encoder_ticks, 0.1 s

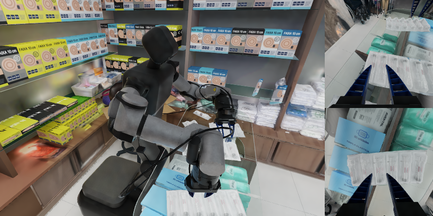R joints -76 -90 81 -83 66 -74 -11, 362 -394 67, -7 20 -98, 95 31 0, 42. L joints -39 37 -20 -103 -111 -70 -66, 446 14 87, 29 -70 -65, -91 -41 5, 43. Camera 378 -844 693, -31 82 -48, 94 35 0
1178,1029,2966,1102,2797,1203,1928,42,1604,2467,1815,871,783,1252,1302,43

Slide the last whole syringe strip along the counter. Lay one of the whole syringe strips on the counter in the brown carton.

1178,1029,2966,1102,2797,1203,1928,43,1522,2476,1728,924,801,1245,1320,43
